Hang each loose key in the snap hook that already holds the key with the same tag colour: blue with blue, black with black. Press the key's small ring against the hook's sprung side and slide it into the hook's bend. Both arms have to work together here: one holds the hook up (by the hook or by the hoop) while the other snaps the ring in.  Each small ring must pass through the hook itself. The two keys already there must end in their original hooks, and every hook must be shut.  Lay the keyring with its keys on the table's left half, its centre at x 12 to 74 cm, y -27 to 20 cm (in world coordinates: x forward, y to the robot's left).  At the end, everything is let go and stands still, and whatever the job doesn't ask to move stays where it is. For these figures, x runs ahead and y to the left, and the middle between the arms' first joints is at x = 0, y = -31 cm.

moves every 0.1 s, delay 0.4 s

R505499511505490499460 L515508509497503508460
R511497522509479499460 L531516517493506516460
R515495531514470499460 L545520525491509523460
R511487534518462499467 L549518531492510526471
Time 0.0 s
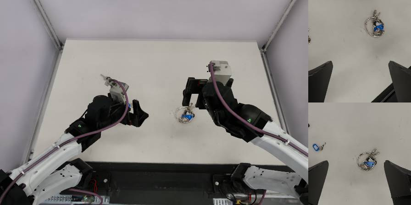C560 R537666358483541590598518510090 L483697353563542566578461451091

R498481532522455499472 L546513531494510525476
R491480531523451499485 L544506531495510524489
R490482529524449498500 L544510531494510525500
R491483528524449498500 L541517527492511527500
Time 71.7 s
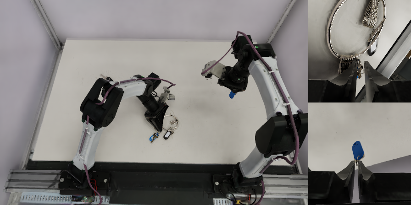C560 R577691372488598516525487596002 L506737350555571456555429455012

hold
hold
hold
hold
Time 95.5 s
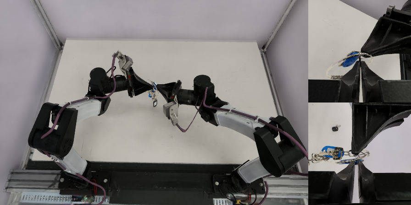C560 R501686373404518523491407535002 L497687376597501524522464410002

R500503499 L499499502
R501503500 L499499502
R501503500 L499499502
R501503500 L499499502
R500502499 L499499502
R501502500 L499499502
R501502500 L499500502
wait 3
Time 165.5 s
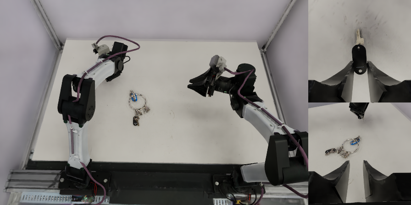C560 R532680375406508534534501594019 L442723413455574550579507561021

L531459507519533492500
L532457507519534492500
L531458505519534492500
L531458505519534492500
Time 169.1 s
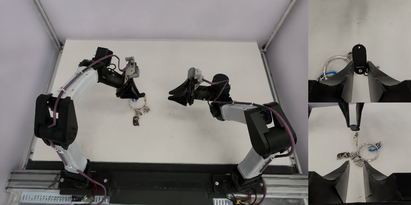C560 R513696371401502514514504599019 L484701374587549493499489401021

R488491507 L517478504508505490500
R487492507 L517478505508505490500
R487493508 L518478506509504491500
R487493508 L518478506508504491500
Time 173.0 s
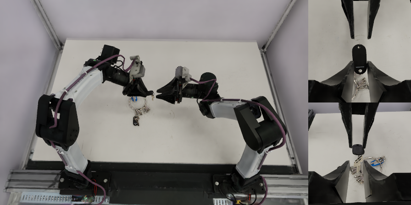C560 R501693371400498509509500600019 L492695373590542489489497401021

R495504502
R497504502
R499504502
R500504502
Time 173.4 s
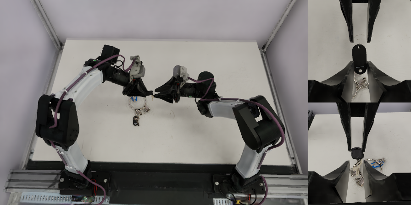C560 R499693372400498509509500600019 L492695373590542489489497401021

R500504502
R500504502
R500503501
R500502501
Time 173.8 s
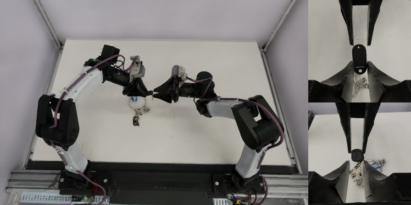C560 R498693372400499509509501600019 L492695373590542489490497401021

hold
hold
hold
hold
R500499500500500500481
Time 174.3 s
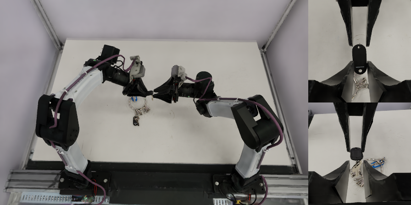C560 R498694372400499510510502600019 L492695373590542489490497401021

R500500500500500500481
R500500500500500500489
hold
hold
hold
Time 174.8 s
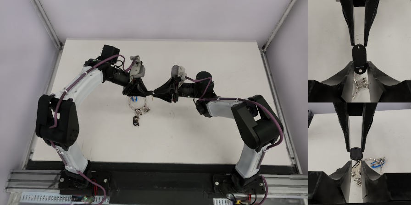C560 R498694372400499510510502599007 L492695373590542489490497401021

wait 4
R500500500502500500499
R500500500504500500499
R500500500509500499499
R500499500515500499499
R500499499520500498499
R501499499524500498499
R501499498527500498499
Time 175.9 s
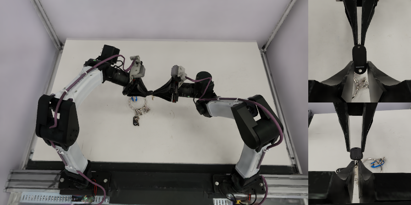C560 R498694372400500510510502600002 L492696373590542489490497401021

R501498498529500498499 L501499498
R502498498522501498499 L502499498
R502497497515501499499 L502498497
R502497497508501500499 L502498497
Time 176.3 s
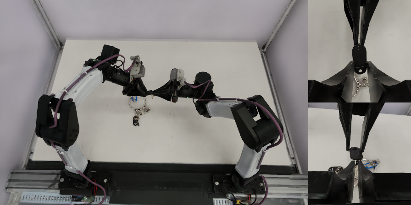C560 R497694373400500509509489599002 L492696374590543490490498400021

R503497497505501500499 L502498497
R503497497504501500499 L502498497
R502497497503501500499 L502498497
R502497497 L502498497
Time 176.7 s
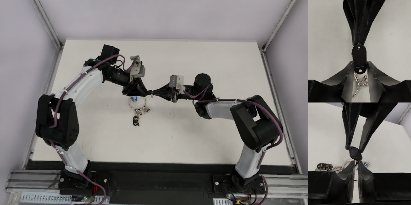C560 R497695373400500508507468594002 L491696374589544491491498400021

R502498498 L502499498
hold
hold
hold
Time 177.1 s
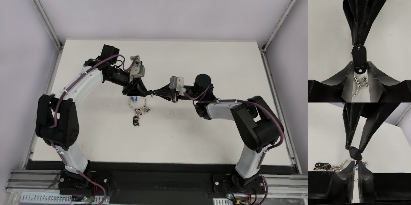C560 R497694373400500508508465593002 L491696374590543490490497401021

hold
L500501500500500501514
L500501500500500501512
L500501500500500501509
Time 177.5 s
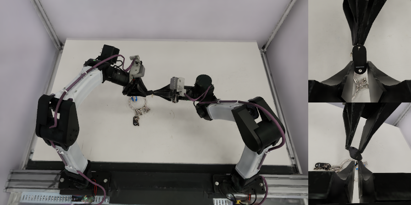C560 R498694372400500509508464593002 L492695374590542489490497401021

L497502503
L495502505
L496502505
L496502505
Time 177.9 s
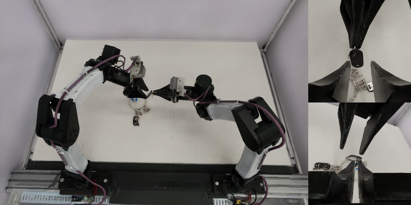C560 R498694372400500509509464593002 L493695373590541488488497401033

L495501505
R500500499501500500499 L492499506
R501500499503500499499 L489496506
R503500499507500497499 L484493508503498501500
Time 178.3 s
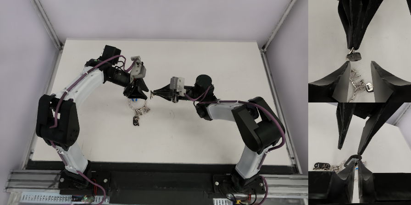C560 R498694373400500509509464593002 L493695372590541487488496401033

R504499499511500495499 L481490508503499501500
R506499499515500493499 L477488508503499500500
R508500499517500492499 L477487506
R507503500514501492499 L481490503
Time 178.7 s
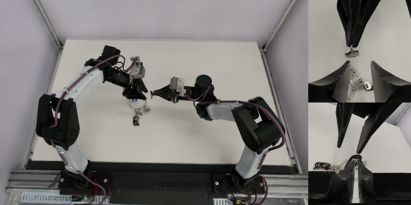C560 R498694372400500509509464593002 L492696372590542487488494401033

R509506500514501490499 L488493500
R510507500515501488499 L495495499
R513507501516502487499 L498496500
R513506501516502487499 L499495502
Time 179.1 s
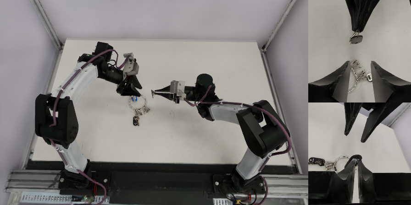C560 R499693372400503509507453588002 L486693374590543489490496401033

R511507501514502488499 L499494503
R511508501513501488499 L499494503
R511508501513501488499 L499494503
R511507501512501488499 L499496502
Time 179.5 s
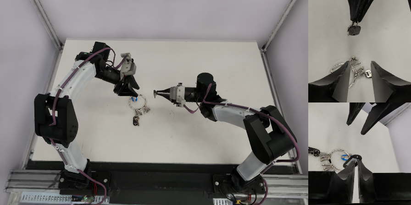C560 R502693371401511511502439579002 L484693373589543488489495401033

R507504502509501492499 L500497501
R505502502506501495499
R502502503503500497499
R501501503
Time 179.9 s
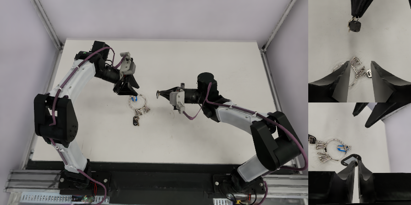C560 R505694371403520514496429570002 L483692374590543489489497401033

R500499502
R500498502
R500497503
R499496503
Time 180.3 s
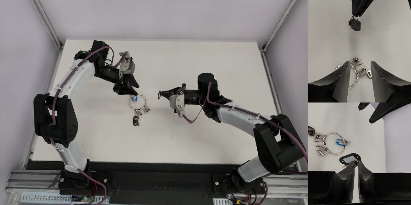C560 R506695371404524516492426566002 L483691374590542489489497401033

R499495503
R499496503
hold
hold
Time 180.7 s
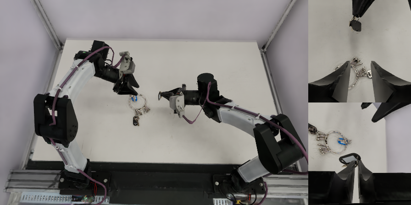C560 R506696370404525516491426567002 L483691374590542489489497401033

hold
hold
hold
hold
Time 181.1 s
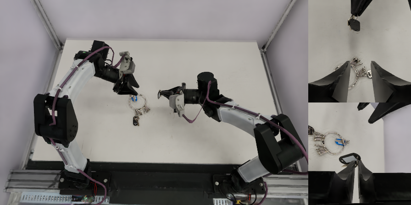C560 R506694371404524516492425565002 L483691374590542489489497401033

R520499500501504492499 L499504501496492505478
R539497501502508484499 L499508503492483509478
R556494501503512477499 L498512505489476513485
R563491498504513474499 L497513505489471516500
R565498495502513471499 L498510508490469517500
R566510492498513469499 L497512510490467517500
R566515491494513469499 L495514511489465518500
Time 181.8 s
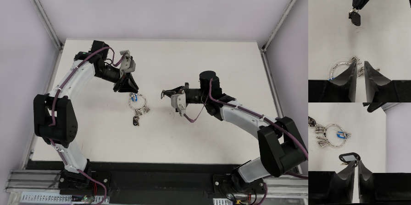C560 R512694372407531521489425565002 L483693375589544492496491400012

R564514491493514470499 L494516511488464518500
R558512490489516474499 L493515510489464518500
R553511490486518478499 L492514510489464518500
R547510490481521483499 L491513510490464518500
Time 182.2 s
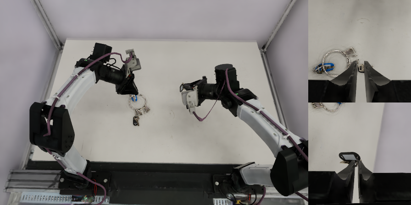C560 R530687374421549536481424562002 L483695375582557507522481404011

R544511491478523486499 L491511511491463518500
R542514492475525489499 L491510512491463518500
R541517490473527490499 L491511513490463518500
R542517488472528490499 L490513512489463519500
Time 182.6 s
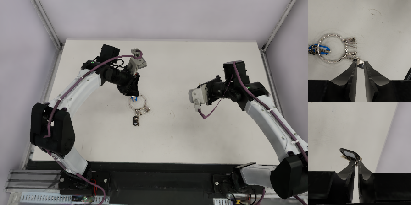C560 R544688374439566543474432569002 L482700376569570517547474416011

R541515487473529491499 L489514510489463519500
R540513487473529491499 L488514508489464519500
R540513485473529491499 L488512507490464519500
R539512485473529491499 L487513506490465519500
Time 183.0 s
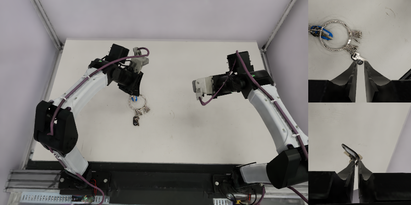C560 R557687375459581541485449585002 L481703377549583527575475439011

R539512483473529491499 L488514504491466519500
R528510483479521493499 L488517502492470518500
R517510482484514495499 L488519501493474516500
R508508482489507497499 L489522500496480514500
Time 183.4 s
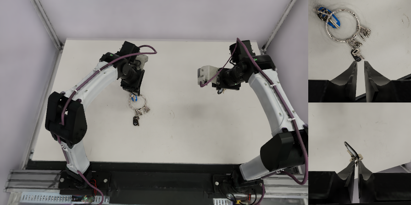C560 R568688376475591532505468595002 L481706379527593526593482467011

R503505486493504499499 L491524501499484511500
R502504490495503499499 L493527501501489509500
R501504493496503499499 L494532501503493507500
R501504494496502499499 L495529501503495506500
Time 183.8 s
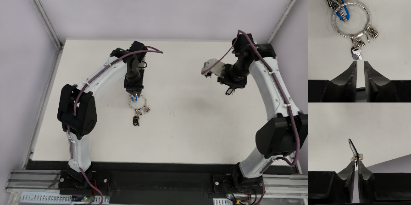C560 R576689375486597522521481596002 L480711380511597520599491489011

R500504496497501500499 L496522503504496506500
R500503498 L498511506505497505500
R499502499 L498506506506497505500
L497506504505498505500
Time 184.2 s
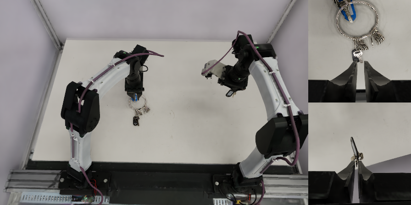C560 R577690373488598518524485596002 L478718379504599516600496500011

L496506503504498505500
L496505502503498505500
L496503502503498504500
L496501502502499502500
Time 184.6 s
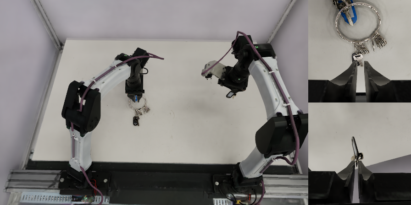C560 R577690372488598516524487596002 L479721379503599516600497501011

L497501501
hold
L500498500
L500498500
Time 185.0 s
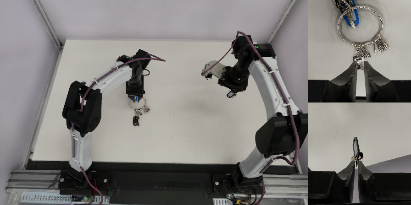C560 R577690372488598516524487596002 L478722380499598519600500503011

L500497500
L500498499
L501498499
L501498499
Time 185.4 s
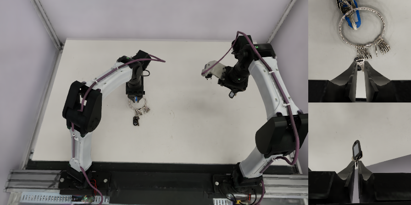C560 R577690372488598516524487596002 L478723380498598519600501503011

L501498499
L501498499
L501498499
L500498500
L500498500
L500498500
L500498500
L500498500
L500501496499496494500
L499504493497492488500
L498507490495488482500
L498507494495485478500
L500507497496483476500
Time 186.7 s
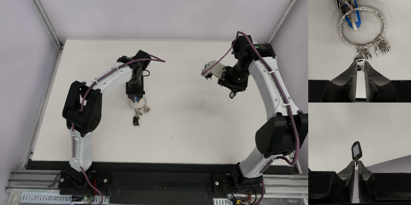C560 R577690372488598516524487596002 L478723380498598519600501503011

L504507498496483475500
L507506498497484476500
L508505501498486478500
L508502504499490483500
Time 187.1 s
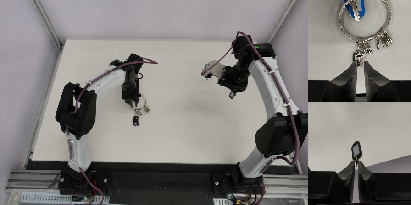C560 R577690372488598516524487596002 L476725375510599514599489512011

L508502506500492487500
L507502507500494489500
L504503505500495492500
L502504505500495494500
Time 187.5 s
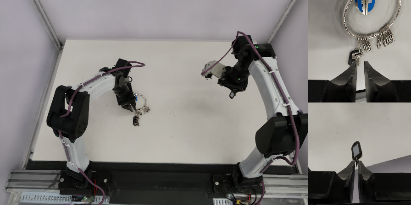C560 R577690372488598516524487596002 L475728371525596511593473525011

L501506506500496496500
L501505505500496496500
L501504505500497497500
L500503504500497497500
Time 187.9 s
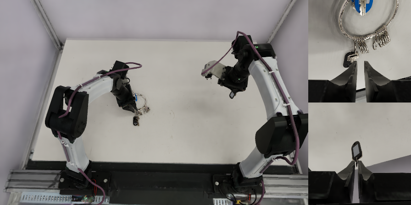C560 R577690372488598516524487596002 L476730371533594511589465529011

L499502504500497498500
L499502504499497498500
L499502504499497498500
L499502503499497498500
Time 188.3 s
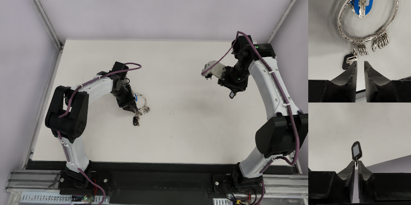C560 R577690372488598516524487596002 L477731372534593512588464530011

L500502502
L500503501
L501503499
L500503499
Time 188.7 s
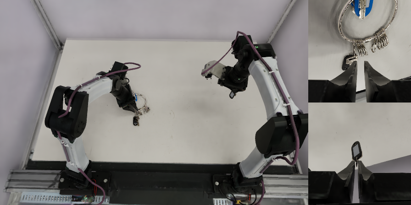C560 R577690372488598516524487596002 L477731372535593513587463531011

L500503499
L499503499
L499503499
L499503499
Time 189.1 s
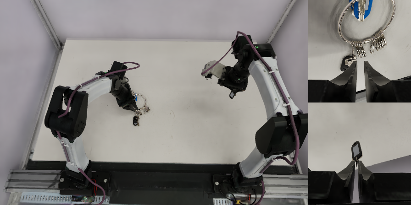C560 R577690372488598516524487596002 L477731373536592514586461532011

L499503499
L499502499
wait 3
L498502499
L496505498
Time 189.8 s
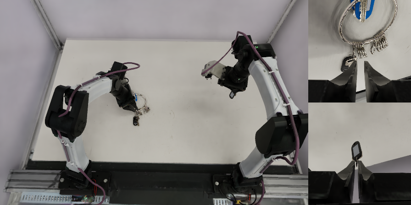C560 R577690372488598516524487596002 L477731373536592513586462533011

L495506498
L495507499
L497505501
L498505501
L500505501
L500505502
L501504502
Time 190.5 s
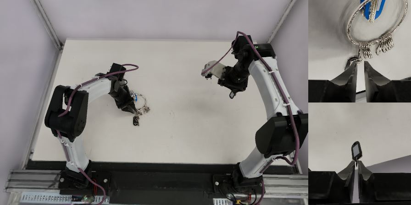C560 R577690372488598516524487596002 L475733372535593512586463534011

L501504502
L501504502
L502504502
L502505501
